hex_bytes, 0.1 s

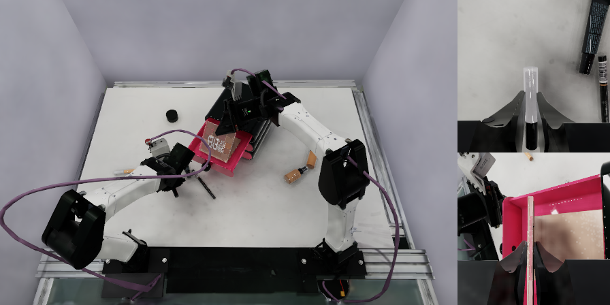R -41 737 522, -88 46 7, 38 61 69, 5. L -216 889 417, -29 81 50, 89 3 46, 14. Camera 959, -1 86 51, 100 2 0

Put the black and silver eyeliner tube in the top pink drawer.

7FF7FB7FD7FE7F67F9FFF800800800800800800FFF
